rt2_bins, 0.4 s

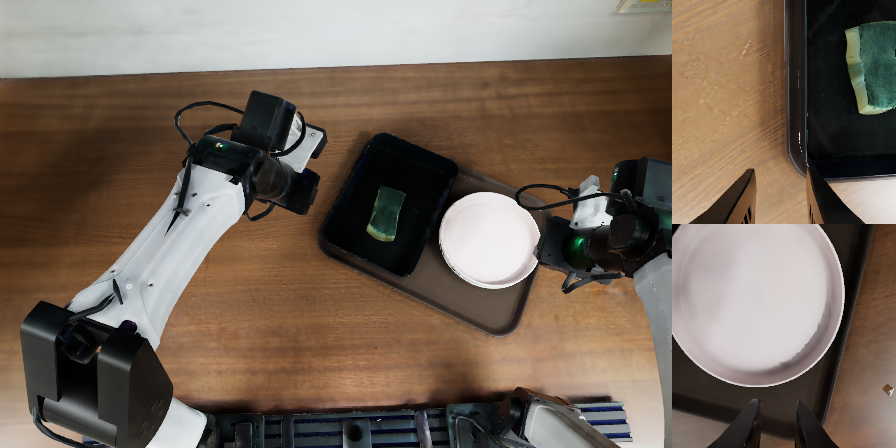R 252 -304 156, 25 6 -97, -34 -93 -15, 18. L 375 71 151, 28 -31 -91, -47 -87 16, 26. Camera 70 26 790, 36 -1 -93, -4 -100 0

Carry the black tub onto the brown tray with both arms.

0 128 128 127 128 129 128 205 128 128 128 128 129 127 185
